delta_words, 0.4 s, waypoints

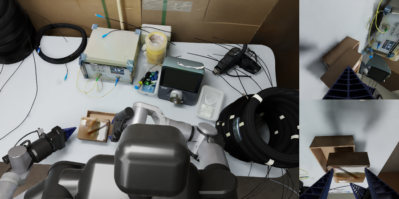R -181 1105 264, -42 90 5, -11 1 -99, 64. L -369 1131 279, 51 56 66, 7 -79 61, 0. Camera 1224, 0 93 36, 100 0 0

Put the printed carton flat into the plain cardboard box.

R left 9 down 26 away 5 tipaway 0 close 1 L right 4 down 4 away 1 tipaway 0
